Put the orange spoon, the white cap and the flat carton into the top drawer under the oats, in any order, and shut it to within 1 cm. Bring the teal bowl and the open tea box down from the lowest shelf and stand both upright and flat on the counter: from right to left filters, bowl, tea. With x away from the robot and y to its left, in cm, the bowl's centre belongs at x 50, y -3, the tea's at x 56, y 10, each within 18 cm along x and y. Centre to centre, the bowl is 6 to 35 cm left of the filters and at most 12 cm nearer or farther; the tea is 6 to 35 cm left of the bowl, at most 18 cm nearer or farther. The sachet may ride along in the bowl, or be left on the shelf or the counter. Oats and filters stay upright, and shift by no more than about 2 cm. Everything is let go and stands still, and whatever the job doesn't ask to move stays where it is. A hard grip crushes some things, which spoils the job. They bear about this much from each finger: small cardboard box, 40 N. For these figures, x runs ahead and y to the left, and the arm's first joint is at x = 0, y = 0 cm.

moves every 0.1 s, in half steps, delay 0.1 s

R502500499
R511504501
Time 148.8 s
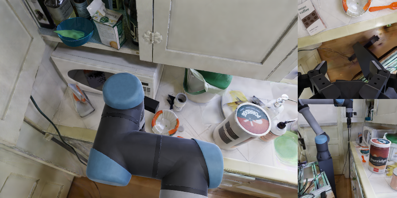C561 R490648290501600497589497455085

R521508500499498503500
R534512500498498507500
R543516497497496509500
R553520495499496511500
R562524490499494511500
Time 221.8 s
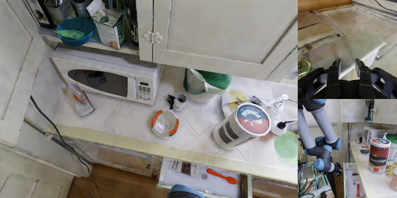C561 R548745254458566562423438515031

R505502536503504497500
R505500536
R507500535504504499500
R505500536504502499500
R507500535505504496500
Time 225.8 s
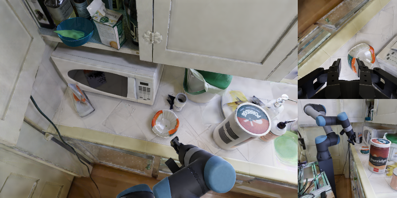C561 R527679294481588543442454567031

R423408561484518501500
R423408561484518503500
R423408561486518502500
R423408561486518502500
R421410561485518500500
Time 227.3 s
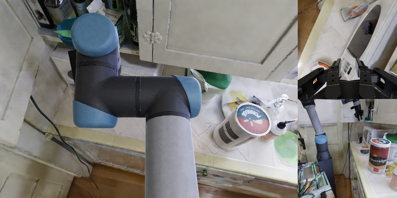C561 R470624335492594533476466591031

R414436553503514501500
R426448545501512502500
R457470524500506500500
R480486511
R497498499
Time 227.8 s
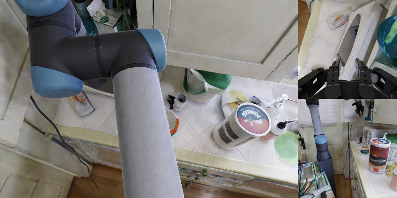C561 R455612344494593535485464592031

hold
hold
R482496529
R442492592
R403496649
R404504638
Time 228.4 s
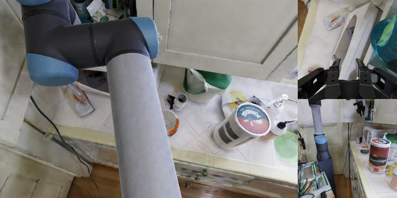C561 R449611354494593535484464592031

R446508574
R483504518
hold
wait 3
R505500503503492497492
R508500506504486494492
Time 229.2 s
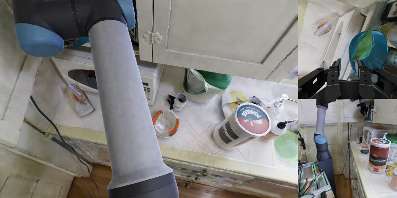C561 R439612367494593535484464592031

R515500508509474489492
R520498510510468486500
R525500511513460483500
R525498513512460484500
R525500511511462482500
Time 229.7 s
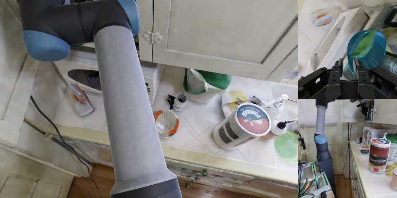C561 R443613369494591541461461583023

R523498512511462482500
R523500512513462483500
R523500514513462483500
R515510514510468486500
R507520517507474489500
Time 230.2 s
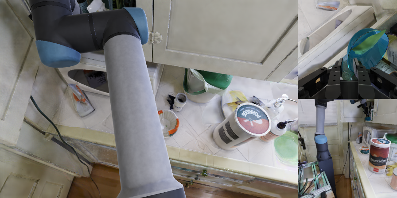C561 R447613372494588547433461564023

R504518511504486494500
R502522512501494497500
R502524512
R500524513
R500526513
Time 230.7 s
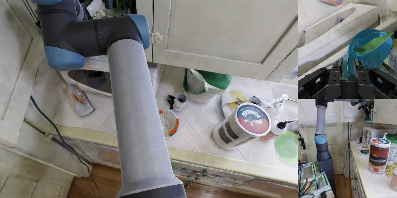C561 R447617375493587549427462556023

R499528515
R500526513
R501518508
R502514506
R501512504
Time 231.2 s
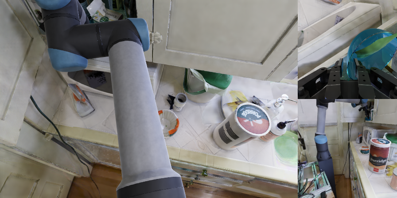C561 R447621377493587549427462556023

R501508504
R501506502500500500478
R501504502500500500478
R501504502500500500478
R503504501500500500493
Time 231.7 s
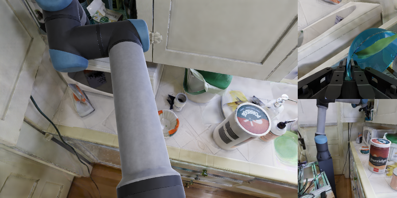C561 R447622377493587549427462556006

R501502502500500500495
R500502500500500500495
R500502500500500500495
hold
hold
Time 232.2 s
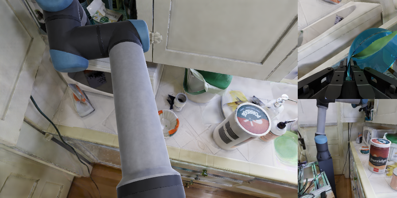C561 R447622377493587549427462556005

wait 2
R500480487500502500495
R499458477500506500495
R498438442500512500495
R494430418500518500495
R494426397500522500495
